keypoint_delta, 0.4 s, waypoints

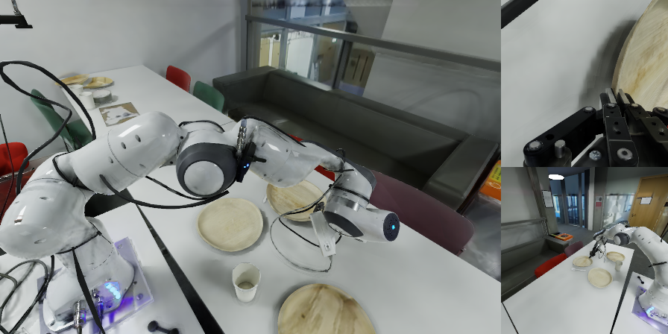R 250 713 598, -32 70 64, -32 -72 62, 6. Camera 747, 1 62 78, 100 -2 0

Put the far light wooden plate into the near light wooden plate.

R499450500495497502499505495
